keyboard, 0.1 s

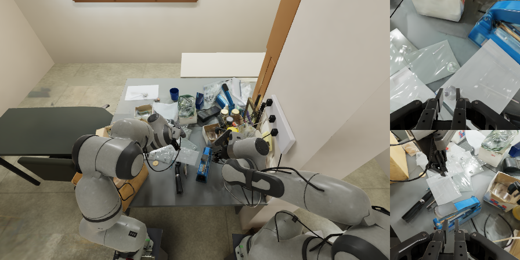R 114 858 531, -41 81 42, 71 -1 71, 14. L -107 1019 678, 32 94 9, 45 -7 -89, 25. Camera 1127, 0 77 63, 100 0 0

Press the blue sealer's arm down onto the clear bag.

R> a3 f3 w2 q2 x9 L> d1 s4 x25
